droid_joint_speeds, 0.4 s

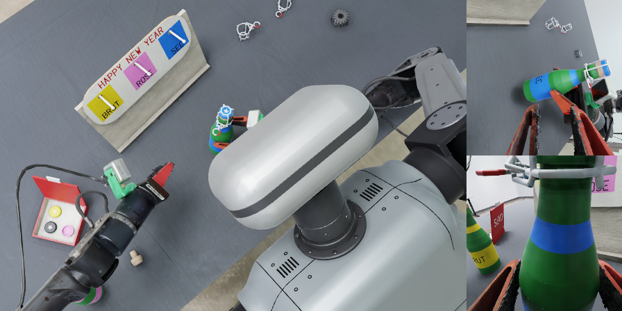R joints -21 137 -49 26 50 -79, 322 -45 117, 76 65 -3, 63 -75 -20, 52. L joints -15 114 -34 56 26 -93, 317 108 203, 35 -82 -46, -30 -56 77, 23. Camera 90 121 1064, 18 -15 -97, -64 -76 0

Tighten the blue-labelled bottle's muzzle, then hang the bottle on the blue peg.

[0.22, -0.05, -0.31, -0.10, -0.13, 0.61, 0.88, 0.10, 0.66, -0.48, 0.71, -0.18, -1.52, 0.74]
